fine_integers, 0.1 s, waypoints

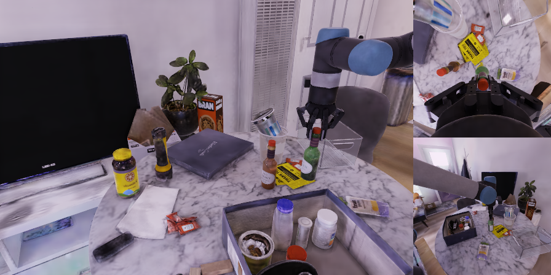R 575 -136 221, 0 0 -100, -82 -57 0, 25. Camera 265 604 582, 66 -60 -44, -69 -73 -3
57504,-13643,22066,-27842,14532,40,2517

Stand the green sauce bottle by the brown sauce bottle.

55260,-9607,19066,-27834,14533,70,1
